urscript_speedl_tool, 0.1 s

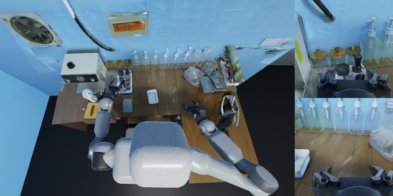R 339 1064 368, -20 58 79, 97 0 24, 89. L -275 1065 565, 13 39 91, 99 1 -14, 74. Camera 1276, 0 94 35, 100 0 0

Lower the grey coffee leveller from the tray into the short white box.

speedl(in_tool([0.000, 0.000, 0.000, 0.00, 0.00, 0.00]), a=5) # right
rq_move(0) # right
speedl(in_tool([0.019, -0.047, 0.221, -0.05, -0.38, -0.10]), a=5) # left
rq_move(47) # left
